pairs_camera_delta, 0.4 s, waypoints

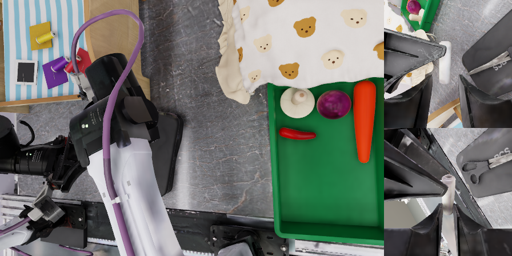R -152 59 516, -50 24 83, 70 -45 55, 16. L -190 48 525, 96 13 25, -29 45 84, 36. Camera 675, -29 0 -96

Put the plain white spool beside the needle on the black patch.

R: position x=+0 y=+0 z=-1 rotation rx=+0.6 ry=+0.3 rz=-0.1 grip=-16 | L: position x=+5 y=-2 z=-2 rotation rx=+1.5 ry=+0.0 rz=+0.2 grip=+1
